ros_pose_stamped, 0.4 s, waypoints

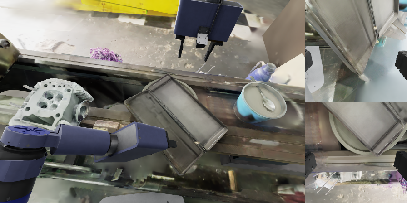R 678 -190 176, -19 4 -98, 21 98 0, 77. L 415 -63 90, 4 -73 -68, 3 -68 73, 81. Base. Head -6 60. Camera 330 -9 491, 50 -10 -86, -9 -99 7
right_pose: {position: {x: 0.6777, y: -0.1904, z: 0.1756}, orientation: {x: -0.107, y: -0.990, z: -0.012, w: 0.096}}
right_gripper: {position: 0.0772}
left_pose: {position: {x: 0.4151, y: -0.0626, z: 0.0895}, orientation: {x: 0.917, y: 0.021, z: 0.012, w: 0.398}}
left_gripper: {position: 0.0806}
base: {forward: 0.0000, left: 0.0000, turn_left: 0.000}
head: {pan: -0.105, tilt: 1.047}

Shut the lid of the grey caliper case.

right_pose: {position: {x: 0.6777, y: -0.1910, z: 0.1753}, orientation: {x: -0.114, y: -0.988, z: -0.014, w: 0.100}}
right_gripper: {position: 0.0776}
left_pose: {position: {x: 0.4184, y: -0.0716, z: 0.0676}, orientation: {x: 0.923, y: 0.004, z: 0.014, w: 0.385}}
left_gripper: {position: 0.0810}
head: {pan: -0.103, tilt: 1.047}
